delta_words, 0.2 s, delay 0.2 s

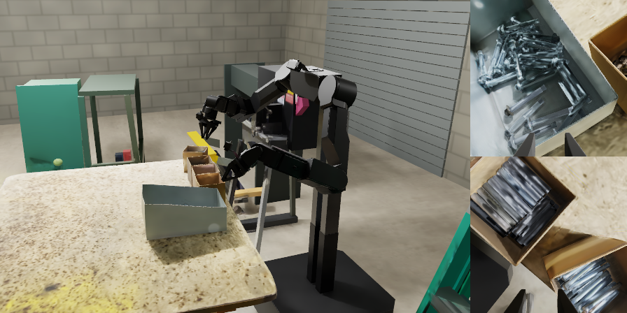R -144 618 1971, -26 93 -27, -85 -8 52, 21. L -38 649 1533, -75 66 0, 24 27 93, 20. Camera 817, 0 34 94, 100 0 0

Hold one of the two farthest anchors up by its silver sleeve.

R left 32 up 20 away 6 tipaway 3 ccw 2 tipright 17 open 1 L left 44 down 14 near 38 tipnear 14 cw 24 tipright 21 close 1
